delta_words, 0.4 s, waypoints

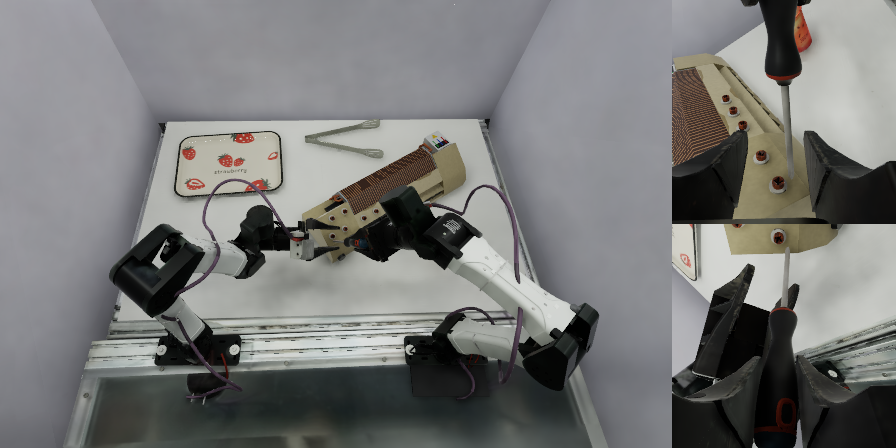R 70 741 386, -41 80 45, 44 60 -67, 26. L 19 811 429, 100 5 3, 0 52 -86, 40. Camera 958, 2 86 50, 100 -3 0

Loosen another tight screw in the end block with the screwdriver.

R right 1 up 1 away 5 tipaway 2 cw 2 close 26 L left 1 down 2 ccw 1 close 1
